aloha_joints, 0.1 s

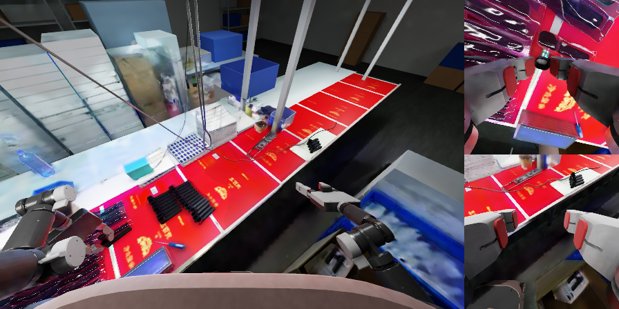R joints -108 91 -111 111 -27 -48 -154, 543 -416 202, 76 -1 -65, -1 -100 -1, 106. L joints -109 -78 67 -59 -3 82 -34, 300 649 45, 0 0 -100, 86 -52 0, 29. Torso joints 235. Base. Camera 79 2 940, 69 0 -73, 0 -100 0
[-1.909, -1.362, 1.161, -1.030, -0.053, 1.423, -0.598, 0.28, -1.887, 1.588, -1.940, 1.932, -0.478, -0.840, -2.691, 1.00, 0.235, 0.000, 0.000, 0.000]

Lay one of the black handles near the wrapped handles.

[-1.909, -1.361, 1.164, -1.023, -0.055, 1.415, -0.598, 0.50, -1.887, 1.588, -1.940, 1.932, -0.478, -0.840, -2.691, 1.00, 0.235, 0.000, 0.000, 0.000]
